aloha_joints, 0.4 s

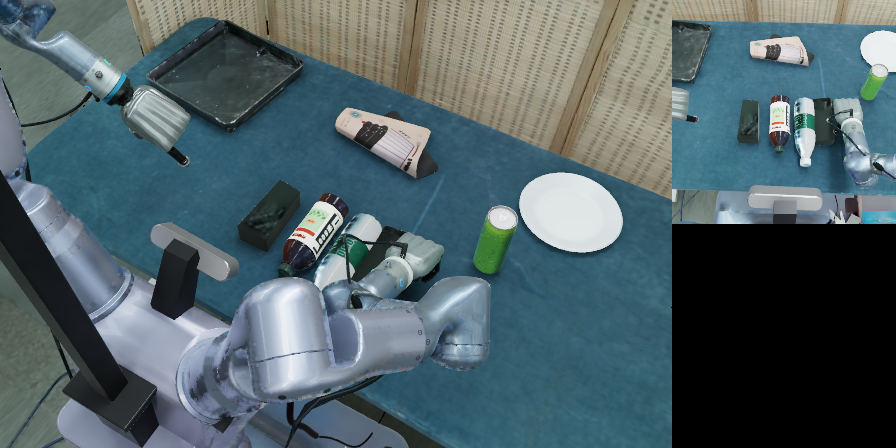R joints 48 -103 18 -89 -21 72 -64, 416 -152 18, 0 49 -87, 100 1 0, 68, tips -36 88 122, -47 144 134, -49 80 93, -60 80 76, -71 82 58. L joints -64 -46 25 -80 136 64 -2, 332 323 172, -1 26 -97, 6 -96 -26, 87, tips 21 70 139, 34 146 151, 41 67 105, 50 71 82, 65 73 70. Camera -212 -408 1060, 51 33 -80, 54 -84 0
[-1.110, -0.809, 0.431, -1.402, 2.381, 1.119, -0.043, 0.88, 0.021, 0.070, 0.139, 0.034, 0.146, 0.151, 0.041, 0.067, 0.105, 0.050, 0.071, 0.082, 0.065, 0.073, 0.070, 0.842, -1.805, 0.314, -1.552, -0.368, 1.252, -1.110, 0.69, -0.036, 0.088, 0.122, -0.047, 0.144, 0.134, -0.049, 0.080, 0.093, -0.060, 0.080, 0.076, -0.071, 0.082, 0.058]

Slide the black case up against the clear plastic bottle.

[-1.110, -0.809, 0.431, -1.402, 2.381, 1.119, -0.043, 0.94, 0.021, 0.070, 0.139, 0.034, 0.146, 0.151, 0.041, 0.067, 0.105, 0.050, 0.071, 0.082, 0.065, 0.073, 0.070, 0.917, -1.904, 0.355, -1.511, -0.325, 1.305, -1.152, 0.77, -0.036, 0.089, 0.121, -0.047, 0.143, 0.134, -0.049, 0.080, 0.093, -0.060, 0.080, 0.076, -0.071, 0.082, 0.058]
